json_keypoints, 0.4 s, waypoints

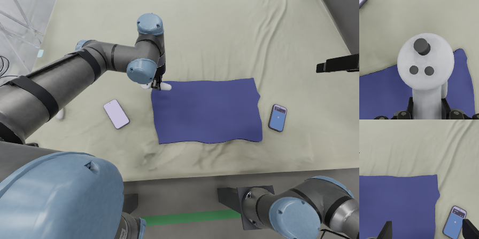R 374 -382 452, 51 3 -86, 4 -100 -1, 87. L 549 82 124, 0 1 -100, 98 -20 0, 35. Camera 137 28 756, 35 -5 -94, -5 -100 4
{"right": {"points": [311.9, -385.6, 554.7, 371.4, -328.2, 452.5, 375.6, -435.6, 451.2]}, "left": {"points": [549.0, 80.9, 244.1, 576.0, 76.3, 124.0, 521.6, 87.3, 124.2]}}

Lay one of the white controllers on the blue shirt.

{"left": {"points": [545.7, 16.0, 162.1, 555.1, 13.9, 42.1, 535.5, 18.0, 42.1]}}
